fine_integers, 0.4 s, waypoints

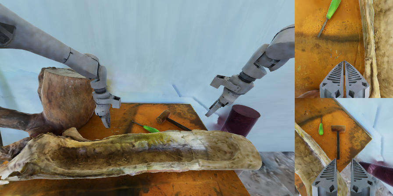R 380 -343 206, 30 17 -94, 74 -66 12, 60. L 375 261 96, -1 2 -100, -100 2 1, 3. Base. Camera -117 24 581, 87 -1 -50, -1 -100 1
37990,-34324,20615,-27893,-12789,-5487,5978,37537,26116,9574,-21932,22422,309,290,0,0,0

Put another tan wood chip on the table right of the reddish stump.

37992,-34324,20623,-27842,-12781,-5510,5952,38845,27835,6436,-21932,22422,309,0,0,0,11
